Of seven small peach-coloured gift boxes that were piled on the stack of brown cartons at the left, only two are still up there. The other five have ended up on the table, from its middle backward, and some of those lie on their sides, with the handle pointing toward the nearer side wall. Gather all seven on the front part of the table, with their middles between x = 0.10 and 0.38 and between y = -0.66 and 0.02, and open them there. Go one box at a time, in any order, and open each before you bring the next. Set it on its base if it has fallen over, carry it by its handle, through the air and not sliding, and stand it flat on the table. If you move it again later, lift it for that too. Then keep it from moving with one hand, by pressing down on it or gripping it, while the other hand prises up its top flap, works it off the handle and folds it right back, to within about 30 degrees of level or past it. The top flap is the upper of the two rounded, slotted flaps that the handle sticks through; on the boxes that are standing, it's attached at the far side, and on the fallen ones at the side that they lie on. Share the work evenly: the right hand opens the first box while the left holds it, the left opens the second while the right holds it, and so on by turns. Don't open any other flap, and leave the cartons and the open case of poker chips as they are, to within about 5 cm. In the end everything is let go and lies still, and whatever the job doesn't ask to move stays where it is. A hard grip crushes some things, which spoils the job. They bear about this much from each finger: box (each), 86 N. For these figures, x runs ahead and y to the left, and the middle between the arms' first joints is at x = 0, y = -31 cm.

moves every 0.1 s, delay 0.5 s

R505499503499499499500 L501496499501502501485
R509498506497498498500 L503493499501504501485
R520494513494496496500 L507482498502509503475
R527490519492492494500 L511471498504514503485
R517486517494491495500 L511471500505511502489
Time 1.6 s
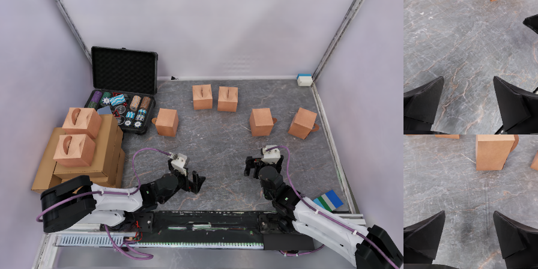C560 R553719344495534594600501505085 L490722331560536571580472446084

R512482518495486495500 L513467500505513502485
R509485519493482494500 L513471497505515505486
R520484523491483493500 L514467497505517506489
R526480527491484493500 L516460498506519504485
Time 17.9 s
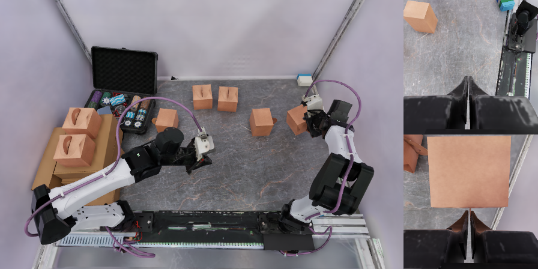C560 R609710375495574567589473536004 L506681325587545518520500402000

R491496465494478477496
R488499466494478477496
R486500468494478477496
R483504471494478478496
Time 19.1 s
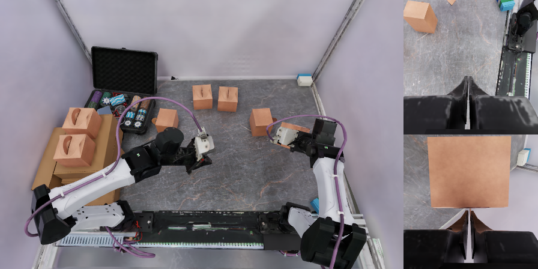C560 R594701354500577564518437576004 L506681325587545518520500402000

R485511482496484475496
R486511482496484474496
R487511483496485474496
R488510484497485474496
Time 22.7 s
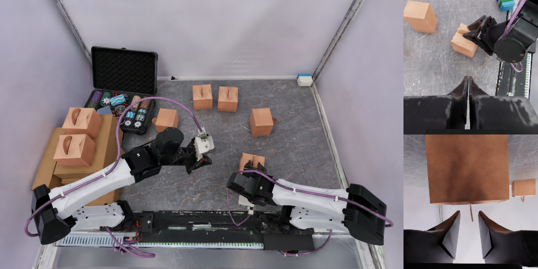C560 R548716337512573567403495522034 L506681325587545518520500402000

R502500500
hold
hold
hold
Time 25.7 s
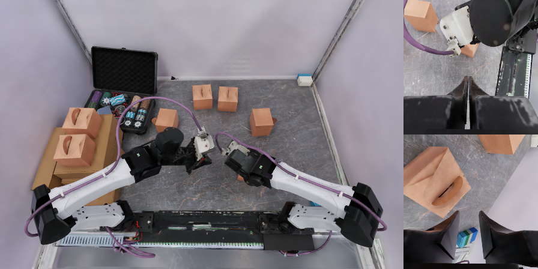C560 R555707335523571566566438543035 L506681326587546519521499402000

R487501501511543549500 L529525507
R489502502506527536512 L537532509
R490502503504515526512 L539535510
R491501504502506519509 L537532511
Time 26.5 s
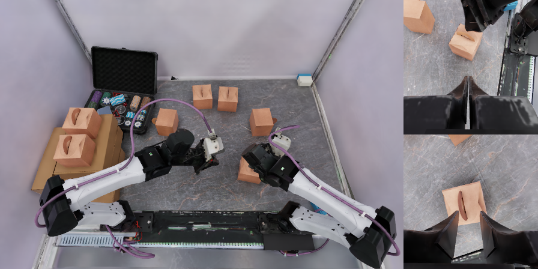C560 R553706336520571567587519455046 L515689327586548517520499402000

R486495509505487519512 L531519509502499496500
R485495509504486517509 L529510509503499495500
R484494508505486515500 L526504510503499494500
R483492507505487512500 L520497508503499494500
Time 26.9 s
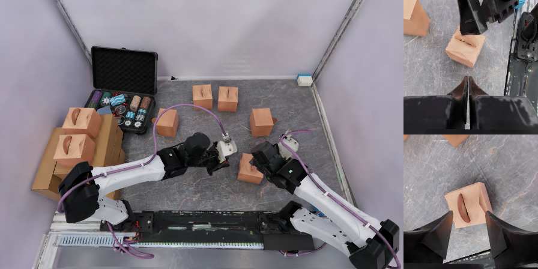C560 R555707336514572568581531451058 L523698329586548517520499402000

R484492507506488512514 L517497506502499495500
R486493507506488513514 L515498505502499496500
R488493508507489513511 L516501505502500496500
R488492508507489513500 L514504504501500497500
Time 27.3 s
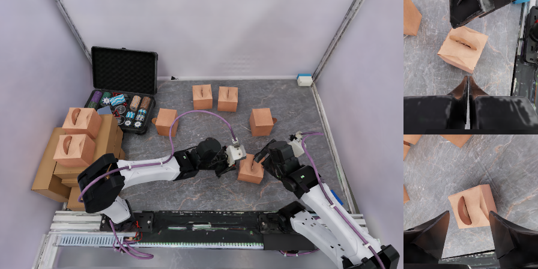C560 R556707338500572570576545454069 L531708330585550517520498402000

R486490508508488512500 L513505504
R486489508508489510500 L511501504
R487492508508489510500 L512499503501500497500
R487494508509489511500 L512500503501500497500
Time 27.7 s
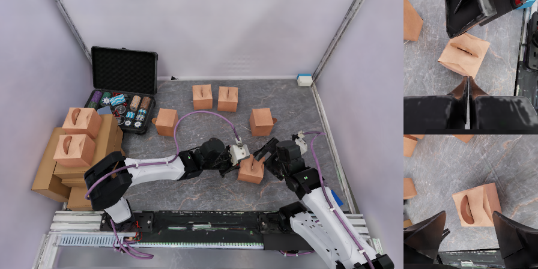C560 R556707339491571570573552457083 L534708331586548518521499402000

R489494507508491509500 L511500503501500497500
R489491506508492507500 L509500502
R488486506509491504500 L507498502
R489487507509492503500 L506497502501499497500
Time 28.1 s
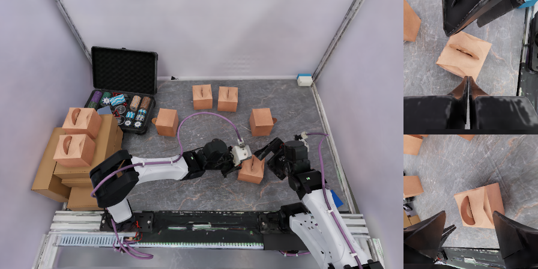C560 R556708339484569570571558459083 L536711332586548518521499402000

R490488506508493503500 L506497502
R491489506507494503500 L506497502
R493490505506495502500 L505499501
R495493504505497501500 L503500501
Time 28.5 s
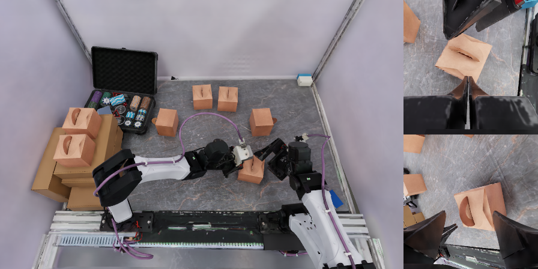C560 R556709340478568570568562461083 L537712332586548517521499402000

R497496503503498501500 L502499501
R499499501 L501498501
hold
hold
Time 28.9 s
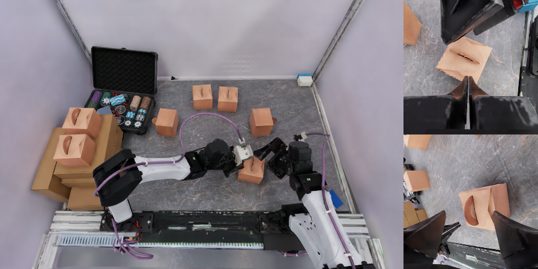C560 R554707341474564572568565467083 L538711333587546518521499402000

hold
hold
hold
R500502499 L499504499
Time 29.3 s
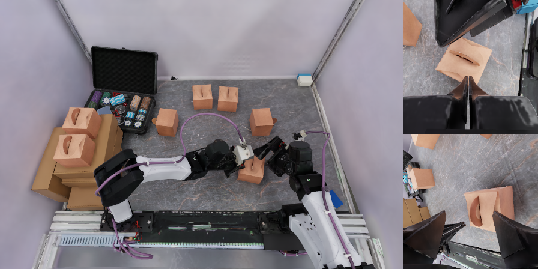C560 R553706341471561574568567471083 L539711333587545519521499402000

R499504499500501500500 L498506498501501501500
R498507499 L498511496501501500500
R498508499501501500500 L497515494
R499504501 L496516494
R500501503 L493520493
R501499504 L493521494
R501500504 L492521495
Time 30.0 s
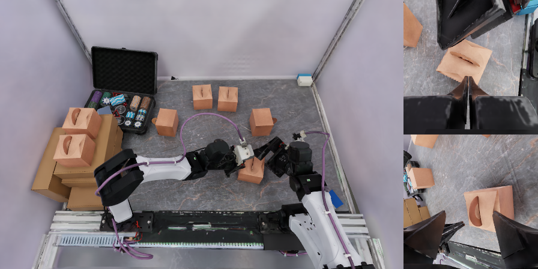C560 R553707341471562573568567470083 L539710333588544519521499402000

R501501503 L492521494500500502500
R501500503 L492521494
R501499503 L492521495
R501498503 L492518496
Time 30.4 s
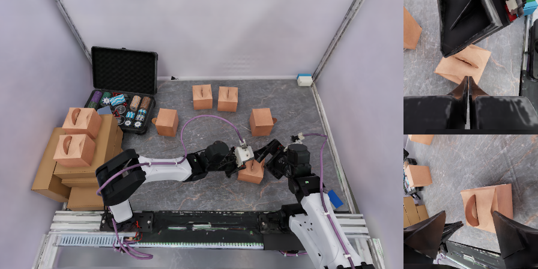C560 R552709340471562573569567471083 L540711332589543519521500402000

R501498503 L492516496
R501498502 L492513496
R500499502 L493512496
R500499501 L492513496499501503500
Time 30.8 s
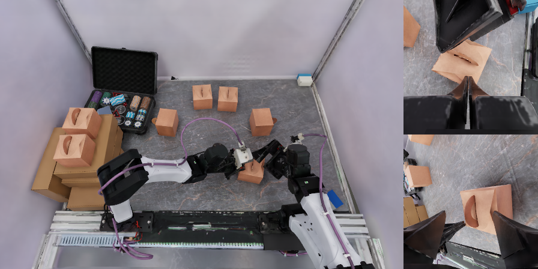C560 R552710340471562573569567472083 L539714332589542519521500402000

L492513496499501503500
L493512496499501503500
L493512497499501503500
L493511497499500504500
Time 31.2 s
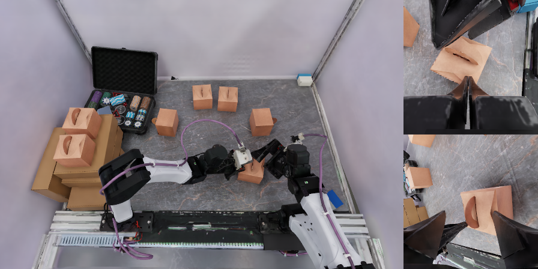C560 R553709341472561574568567471083 L539715332589542519521500402000

L494511497499500504500
L494511497498500505500
L494511497498500505500
L494511497498500505500
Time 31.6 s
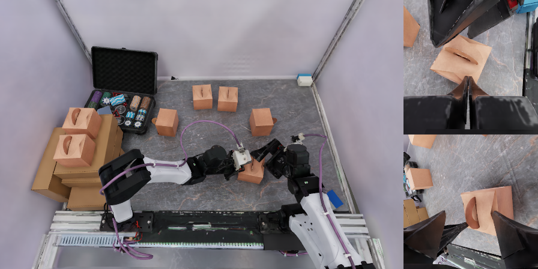C560 R552709341472561574568567471083 L539715332589540520521501402000

L494511497498500505500
L494511497498500505500
L495510497498501504500
L495509497498501504500
L495509497499501504500
L495509498499500504500
L496509498498500504500
L496509498498500503500
L496508498498500503500
L497508499498500503500
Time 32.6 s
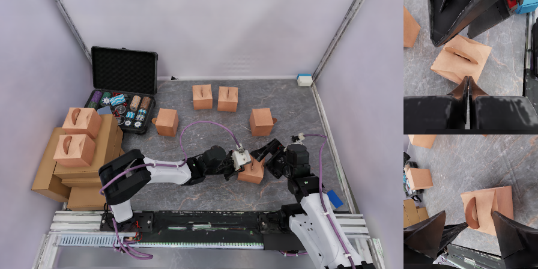C560 R552709341472561574568567471083 L539715331590540520521501402000

L497508499498500503500
L497508498498500503500
L497508498498500503500
L497508498498500503500
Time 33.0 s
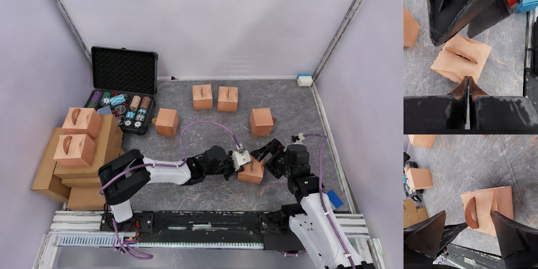C560 R552709341472561574568567471083 L539715331589540520521502402000

L497508499498500503500
L497508498498500503500
R500502500 L497508498498500503500
R500504500 L497508498498500503500
R499508500500499499500 L498509498498500503500
R499511501 L500510498498500503500
R496511502 L501510498498500503500
R492510503 L502511498498500503500
R490504505 L502510498498500503500
R491501507 L502510498498500503500
R493494508 L502511498498500503500
R491488507 L502510498
R492479510 L501510498
R492471513 L499509499
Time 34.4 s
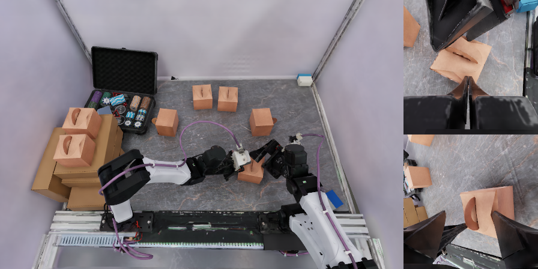C560 R550711342471561574569566472083 L539715331589540519521502402000

R497468525 L498509499
R502471533 L497508499
R504482527 L496508499
R505497530 L497508499
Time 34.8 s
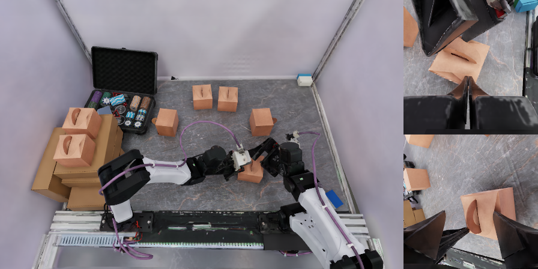C560 R550711343474563574571564470083 L539715331589541519520502402000

R503506532504497500500 L497508499
R502504530505496500500 L497508498
R503510529506497500500 L497508498
R502517526507497500500 L497508498
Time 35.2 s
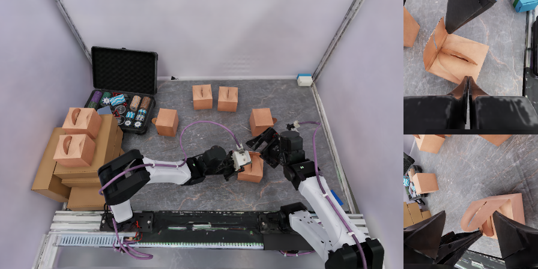C560 R549703350474563573569565468083 L539715331589541519520502402000

R502498518508497500500 L497500498
R504485507506497499500 L496491498
R505467499505497499500 L496474498
R506455496505497499500 L498458500
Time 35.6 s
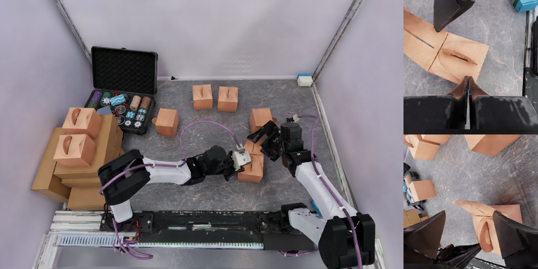C560 R551710359474567569568563464083 L539715331589541519520502402000

R504464496503497499500 L503455502
R502482493 L508454504502500494500
R500499492497497499500 L518444509506500487500
R500504493497498499500 L526432513509500481500
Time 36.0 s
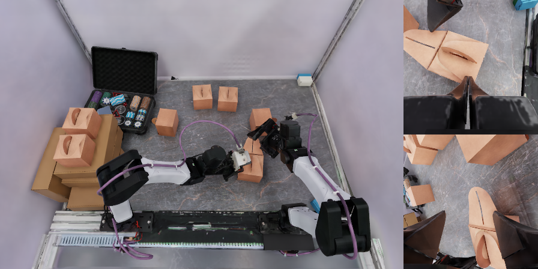C560 R552709362474564572568565467083 L537715330588545518520501402000

R500501496 L532426516510500477500
R500500497 L534425517511500475500
R500499498 L535428517511500475500
R500498499 L534431516511500476500
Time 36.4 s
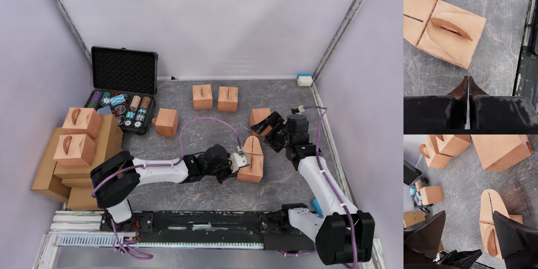C560 R553699363473560575568567470083 L530720327578561514520496402000

R500498499 L535431516511500476500
R500497500 L535430517511500475500
R500497500 L534433516511500476500
L528442513509500479500
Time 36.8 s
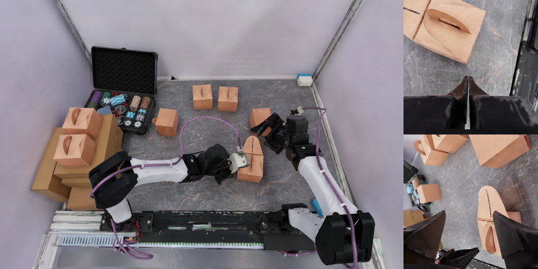C560 R553700362473562573569566469083 L528720326576563513520495402000

L522458509507500484500
L516474507505500488500
L513483506504500491500
L512485506504500491500
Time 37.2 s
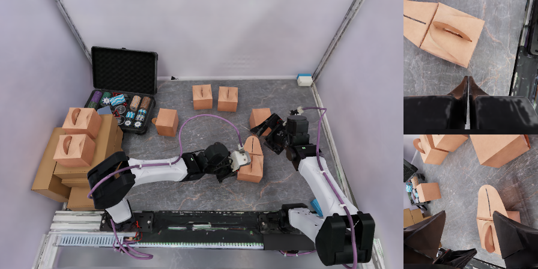C560 R553700361473562573569566470083 L531714327579559514520496402000

L512486506504500491500
L512485505504500491500
L512485505504500491500
L512487505503500492500
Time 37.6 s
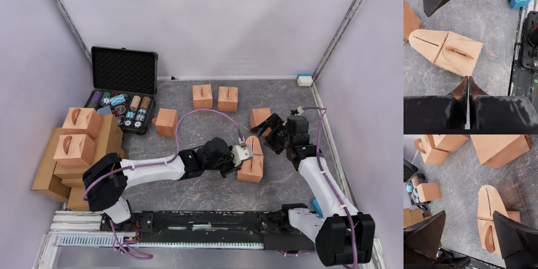C560 R553700361473562573569566470083 L534705329584551517520499402000

L510489505503500493500
L508492504502500495500
L506495502501500496500
L504499501
L502501500
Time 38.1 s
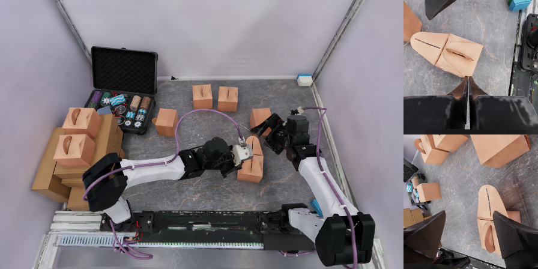C560 R553700361473562573569566470083 L535704329585549517520499402000

L500504499
L499506499
L499506499
L499506499
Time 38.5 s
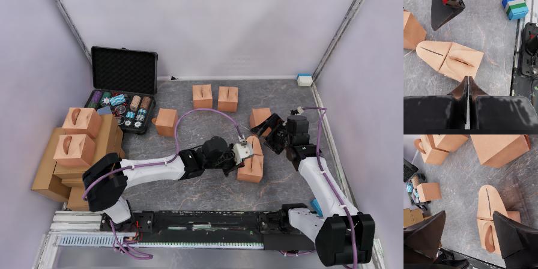C560 R553700361473562573569566470083 L537700330588544519520501402000

L499506498
L499506499
L499505499
L498504500
L499503499
L499502499
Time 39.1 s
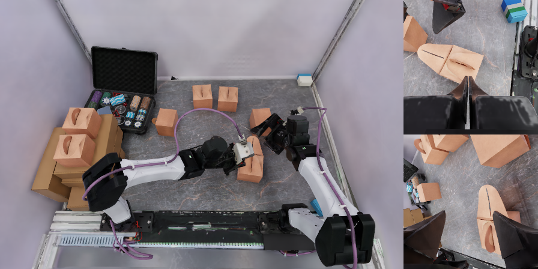C560 R553700361473562573569566470083 L538700330588543518520501402000

L499502499
L498502500
L498502500
L499502499
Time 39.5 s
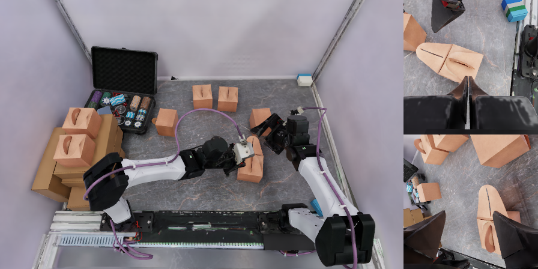C560 R553700361473562573569566470083 L537701330588544518520500402000

L499502499
L499502500
L498502500
L499502500
hold
R499499501501498500494 L494501503
R498499501502496499494 L489501506500500501500
R495497502504491498488 L478501514500501503500
R493496503507487497492 L467499523500501503500
R493496503507487497495 L469494522
R492495503508486496493 L467490521502502501500
R490495503509484496493 L467488518503504501500
R489494503510482495494 L462489521503505502500
R492495503509486496500 L469491517503504502500
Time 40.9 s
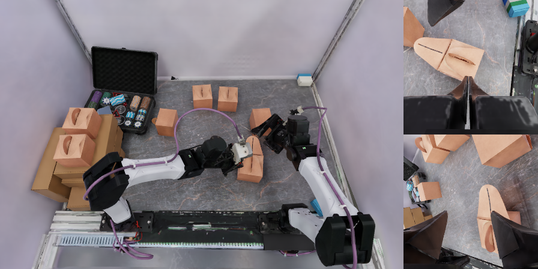C560 R553700361471561573570566473074 L535704332587547517520498402000

R491494503509485496493 L468493515502504502500
R491493502510484496493 L468494513502505502500
R490493503510482495495 L462493519502505502500
R491495502509485496500 L468491517502504501500
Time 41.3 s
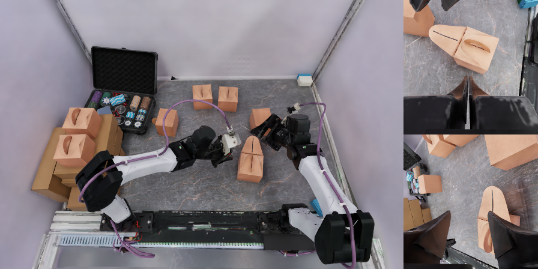C560 R551698362462557573574566487065 L524703341585550518522498402000

R490494502509485496493 L469491515502505502500
R490495501510484496493 L471489514502506502500
R489494502511482496495 L466486520503506501500
R491495502509485496500 L473483520504505500500
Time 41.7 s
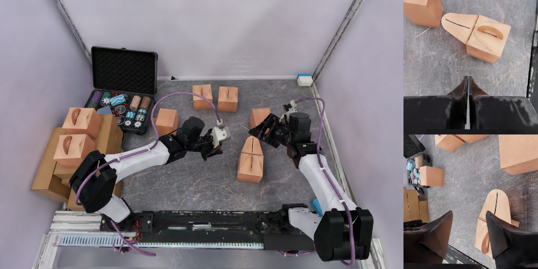C560 R549697362456554572577564499059 L516704347584552517521498402000

R491494502509485496493 L474483519504506500500
R491494501510484496493 L474486517503507501500
R489494501511482496494 L467488522502506501500
R491496500508485497500 L473491519502505501500
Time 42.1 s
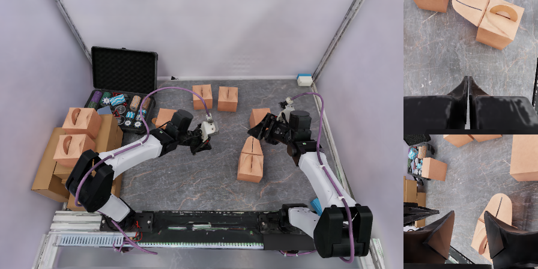C560 R547696363448550569578561514052 L503706354581557515521496402000

R491496500509485497493 L472495516501505502500
R491495500509484497493 L473496514500507502500
R490495500510482496495 L467494520500507502500
R491496500508485497500 L472494518501505501500
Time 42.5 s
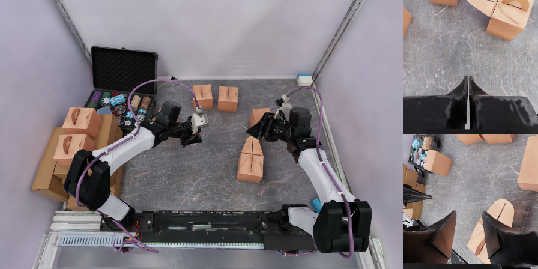C560 R545694364442548566577558526046 L496703360581557515520498402000

R491497498508485497493 L472495515500505502500
R490499496508484496493 L473495512500507502500
R489499496508482496494 L467492519500506502500
R490500496506485497500 L472493516500505501500
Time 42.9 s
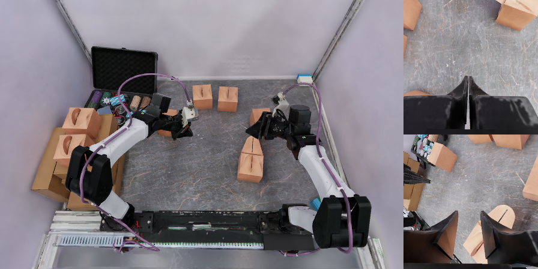C560 R543692364435545562574554540039 L487703366579559514519499402000

R490501495505484497493 L471495513499505501500
R490501493506483497493 L472495511499506501500
R489500494507481496495 L467494517499506501500
R490502493505484497500 L472494513499505500500
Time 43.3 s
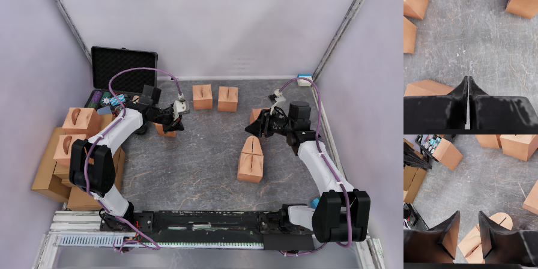C560 R541690366429541557570546555033 L476702375577562514518500402000

R489501492505484497493 L472495512498505500514
R488502491505483497493 L473495510498506500507
R486500491506481497494 L468493515498505500506
R487502491504483498500 L473494510498504500500
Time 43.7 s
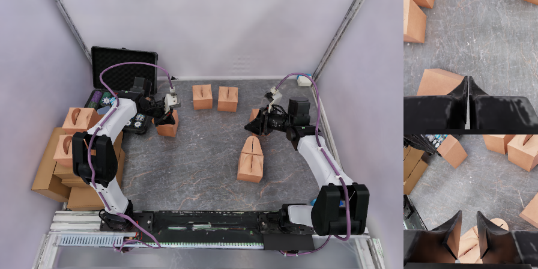C560 R540689367424540552565541564026 L468703381575565513516500401000

R487502490504482497493 L473499508497504500535
R486502489505481497493 L474503508497505501536
R485501490505480497495 L472504512497505501527
R485502488506479497494 L470510511497503502500
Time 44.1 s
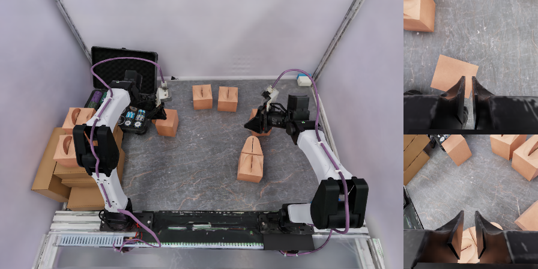C560 R538687368420539544557532575020 L457703390573567512515501401005

R486502488505479497495 L473512505497503502500
R487503487504481497500 L480511500497503502500
R488503486503483498500 L485507500498503502500
R487503485503482498493 L487507500498503502500
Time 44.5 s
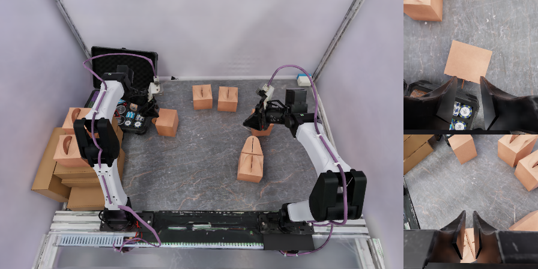C560 R536685369416540536548524585013 L449704396572569511513502401040

R487502486503481499493 L488507499498502502500
R486501487503481499500 L489507498
R488503486501484499500 L490505497
R488503484501483499500 L492502497
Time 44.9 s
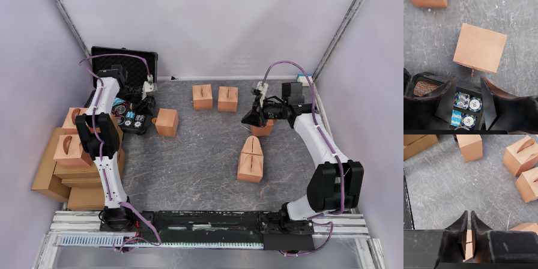C560 R534684370413541528537516591007 L443708399571570509512500401040

R487501484502482499500 L493500497
R488501485501484500500 L494499496
R489503484500486500500 L494498496
R490503483498488501500 L494498496
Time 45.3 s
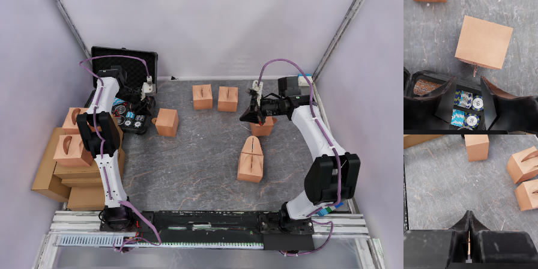C560 R532683370412543520525508596000 L441711401571570507511500401040

R491502485497490501500 L494498496
R492503486496492502500 L495498497
R493504485495494503500 L497499497
R493504485494495503500 L499500498
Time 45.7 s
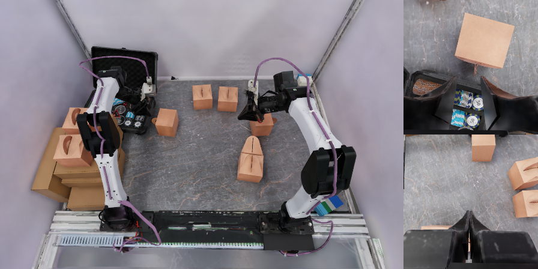C560 R530682371412545512514501599000 L440711401571570507510500401040

R493503486494496503500 L500501498
R494504488494497503500
R496503492496498502500
R498503495497499501500
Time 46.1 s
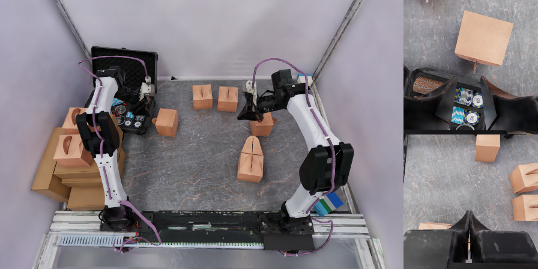C560 R530682370412547508507498600000 L439711400570571507510499401040

R499504497
R500504499
R500504500
R501503500
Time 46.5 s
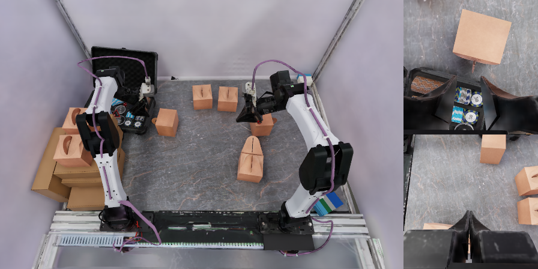C560 R528682367411545503504501600000 L439711400570571506510498400040

hold
hold
hold
hold
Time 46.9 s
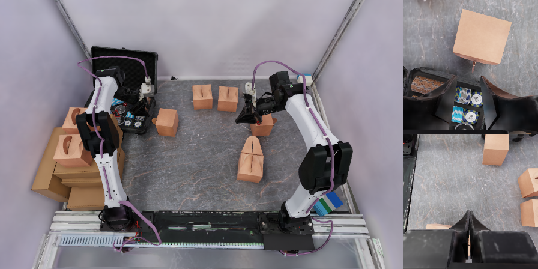C560 R528682367410544502504503600000 L439711400570571506510498400040

hold
hold
hold
hold
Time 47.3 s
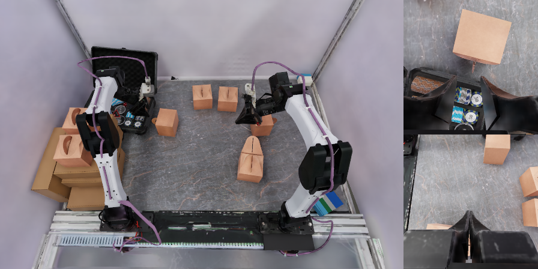C560 R528683366410544502504503600000 L439711400570571506510498400040

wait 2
L501505499501503500500
L502510497500506500500
L504521494500512500494
L506531492500517500494
L509536490499519500490
L512534490500520500494
L512526492501516500493
L513519494502512500500
L511511495501508500500
L509508495500505500500
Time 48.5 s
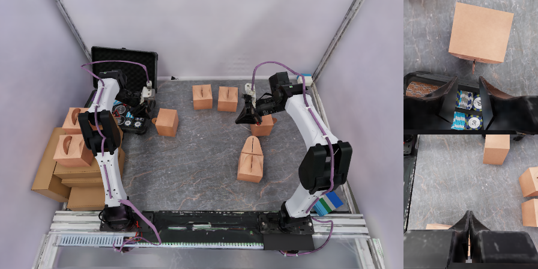C560 R528683367410544502504503600000 L439720399571571498499498400033

L506508495499504500491
L505508494499503501491
L505508494498503501476
L505507494498502501482
